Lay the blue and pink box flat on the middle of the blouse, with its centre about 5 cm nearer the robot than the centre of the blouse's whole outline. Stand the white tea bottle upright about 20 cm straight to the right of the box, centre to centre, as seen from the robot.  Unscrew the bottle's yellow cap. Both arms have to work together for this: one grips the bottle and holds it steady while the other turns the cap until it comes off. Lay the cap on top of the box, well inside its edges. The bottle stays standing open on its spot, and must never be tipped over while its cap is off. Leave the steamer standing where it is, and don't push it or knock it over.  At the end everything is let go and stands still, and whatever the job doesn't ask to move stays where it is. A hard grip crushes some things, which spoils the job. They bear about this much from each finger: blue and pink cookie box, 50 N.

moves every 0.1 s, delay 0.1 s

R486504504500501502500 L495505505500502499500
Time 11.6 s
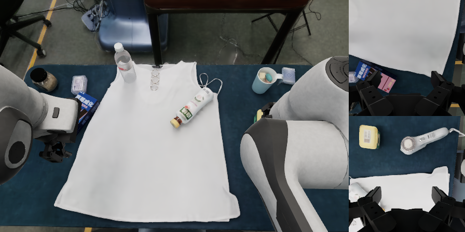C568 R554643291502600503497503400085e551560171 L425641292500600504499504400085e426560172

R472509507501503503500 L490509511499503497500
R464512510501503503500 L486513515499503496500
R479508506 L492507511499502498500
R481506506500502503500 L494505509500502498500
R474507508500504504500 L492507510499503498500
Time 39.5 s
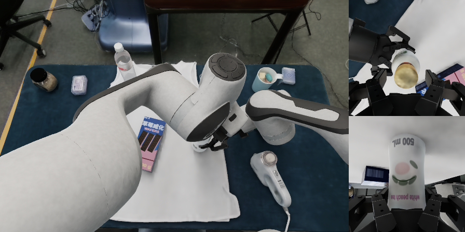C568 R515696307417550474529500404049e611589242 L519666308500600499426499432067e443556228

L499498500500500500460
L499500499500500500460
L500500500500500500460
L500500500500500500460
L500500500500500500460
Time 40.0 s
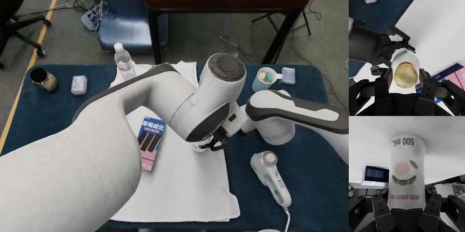C568 R515696307417550474529500404049e611589242 L519666308500600500427500432038e443556228

L500500500500500500462
L500500500500500500463
L500500500500500500463
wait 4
L500500500500477500490
L500500500500454500490
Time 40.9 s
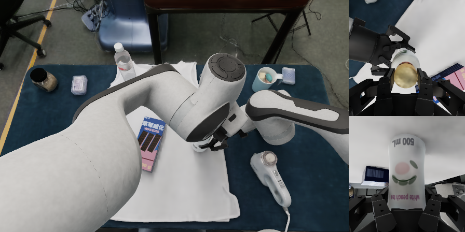C568 R515696307417550475529500404049e611589242 L519666308500600499437500422037e443556228

L500500499501448500490
L501500499501448500490
L500499499500450500490
L500499499500470501490
L500499498500469501490
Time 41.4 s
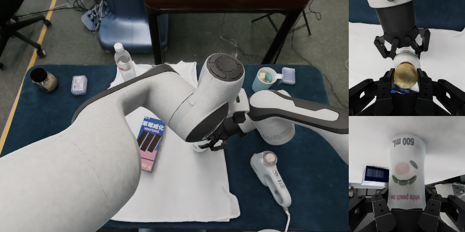C568 R515696307417550475529500404049e611589242 L519666308500600500517500401037e443556228

L500499499500453500490
L500499498500448500490
L500499498500448500490
L500500498499450501490
L500502498499470501490
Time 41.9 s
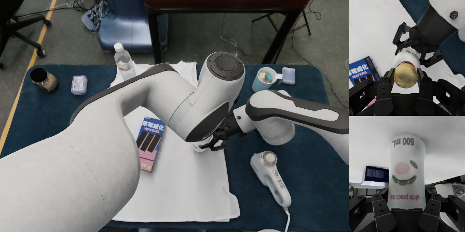C568 R515697307417550475529500404049e611589242 L519664308501600501590500456037e443556227

L500503498499470501490
L500502498499454500490
L500496497500471501490
L501491497500494501490
L501491497
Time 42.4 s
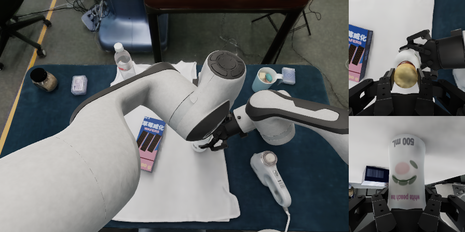C568 R515696307417550475529500404049e611589242 L519663308500600501600500502037e443556227

L500491497
L500494499
L500492500
L500491500
L500492499
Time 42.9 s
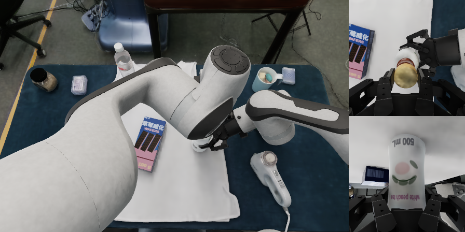C568 R515696307417550475529500404049e611589242 L519659308500600500600500502037e442555225

L500492499
L500494499
L499497499
hold
hold
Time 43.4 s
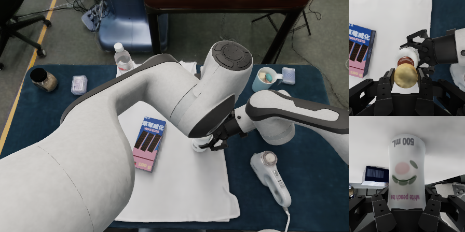C568 R515696307417550475529500404049e611589242 L519657308500600500600500502037e441554224

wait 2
R500500500500501500536 L485499500
R500500500500501500536 L470498500
R500500500500500500536 L461498500
R500499499500499501528 L477498499
R500499500500500501519 L481503499
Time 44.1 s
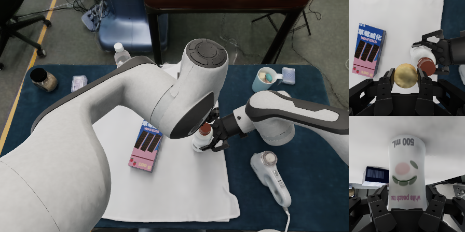C568 R515697307417550475529500404075e611589242 L506656308500600500600500502037e437553218

R501500500500500500510 L475507500
L464508501
L466512500
L472517498
L473521499
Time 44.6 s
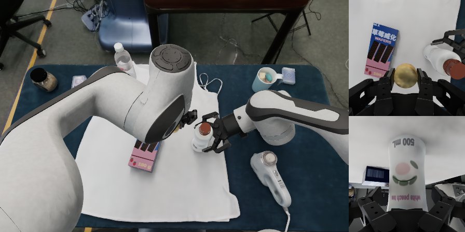C568 R515697307417550475529500404084e611589241 L491661307499600500600501502037e434552214

L484512501
R505497502 L484512501
R510494503 L481517499
R513491504 L471525500
R508494502 L481515501
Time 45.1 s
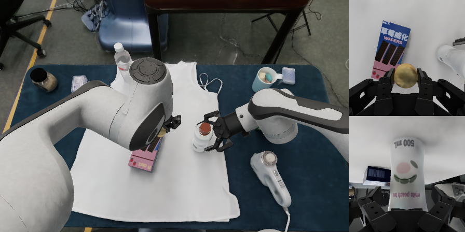C568 R519695308417550475529500404084e611588240 L479671307500600499600500502037e433552214

R507494502 L488515501
R510493503 L487522500
R514490504 L480531501
R515488504 L484533502
R513488504 L492532502
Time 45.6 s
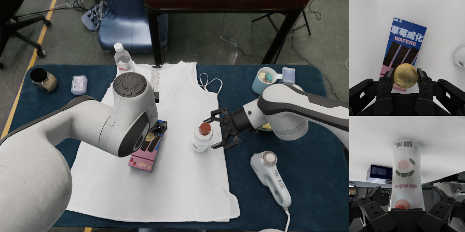C568 R524691310417550475529500404084e611586237 L471683307500600500600500502037e433553219

R512488504 L495532501
R513487504 L494531502
R512487504 L495525502
R512488504 L497521501
R508490502 L498516501
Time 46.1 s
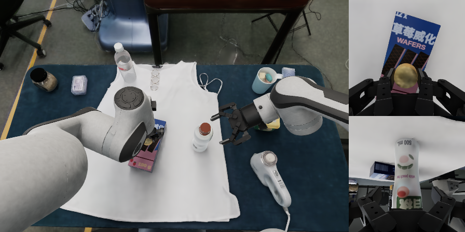C568 R531685312417550475529500404084e610583234 L469698307500600500600500502037e436555229

R507492502 L498512501
R507492503 L499508501
R507492503 L499507501
R505493502 L499506501
R504494501 L499506501
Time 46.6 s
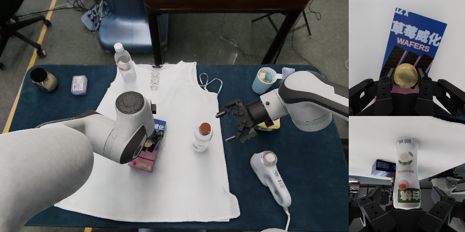C568 R534681313417550475529500404084e610582232 L468702307500600500600500502037e437556234

R505494502 L500506501
R506494502 L500506500
R504495501 L500505501
R501498500 L500503501
hold
